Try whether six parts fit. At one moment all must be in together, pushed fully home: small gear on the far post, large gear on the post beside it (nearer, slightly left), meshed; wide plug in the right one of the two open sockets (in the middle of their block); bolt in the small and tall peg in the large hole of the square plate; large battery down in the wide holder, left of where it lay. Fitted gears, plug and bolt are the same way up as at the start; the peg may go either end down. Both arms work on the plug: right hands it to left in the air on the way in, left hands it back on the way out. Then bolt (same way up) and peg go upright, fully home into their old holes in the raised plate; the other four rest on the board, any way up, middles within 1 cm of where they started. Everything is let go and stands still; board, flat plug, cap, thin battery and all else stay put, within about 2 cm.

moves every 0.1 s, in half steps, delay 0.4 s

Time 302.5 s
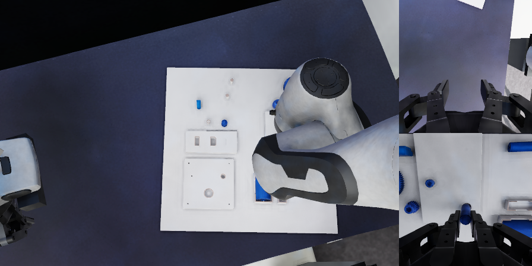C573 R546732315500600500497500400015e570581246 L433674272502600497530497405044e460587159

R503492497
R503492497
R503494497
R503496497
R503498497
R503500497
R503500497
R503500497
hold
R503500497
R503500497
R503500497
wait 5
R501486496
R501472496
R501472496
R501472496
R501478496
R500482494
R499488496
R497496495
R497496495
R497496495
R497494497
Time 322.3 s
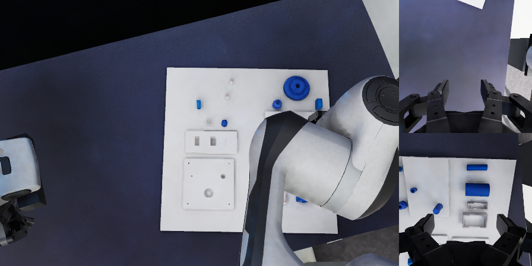C573 R554707298496600500500500400085e529612187 L433674272502600497530497405044e460587159

R517486492499506489500
R517486492499506489500
R517486492499506489500
R512486493500504492500
R507488496502502494500
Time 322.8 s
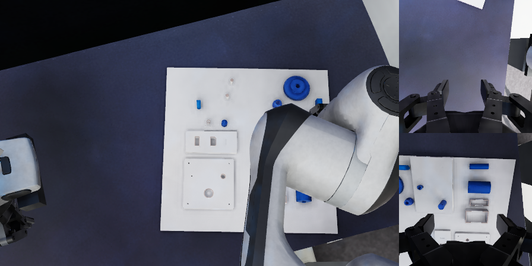C573 R554705299495600500500500400085e529612186 L433674272502600497530497405044e460587159

R505492497
hold
hold
R497504497
R497504497
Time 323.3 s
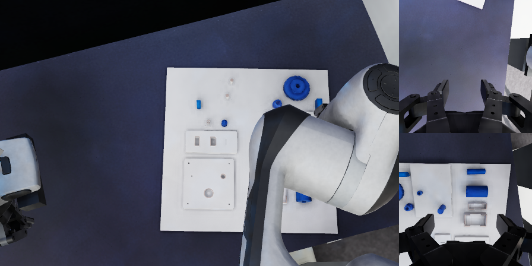C573 R556703298500600499498499400085e528614185 L433674272502600497530497405044e460587159

R497504497
R499504498
R501504498
R501504498
R501504498
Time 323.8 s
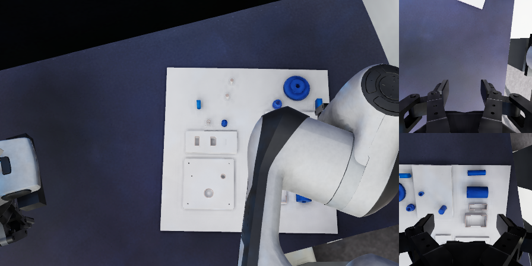C573 R556702298501600500498500400085e528615184 L433674272502600497530497405044e460587159

hold
hold
hold
hold
hold
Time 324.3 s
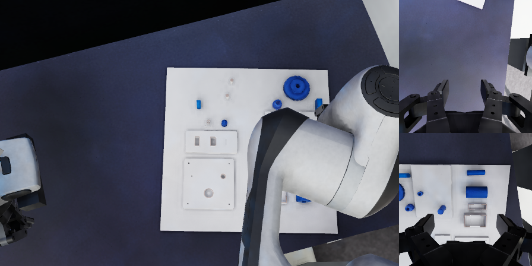C573 R556703298501600500498500400085e528615184 L433674272502600497530497405044e460587159

hold
hold
hold
hold
hold
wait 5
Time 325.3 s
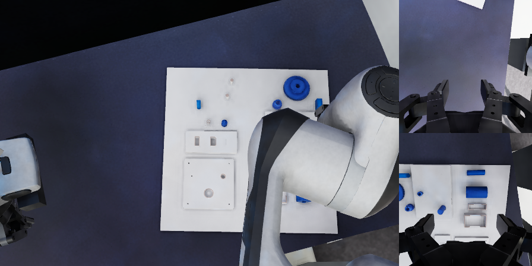C573 R556703298500600500498500400085e529615184 L433674272502600497530497405044e460587159

done
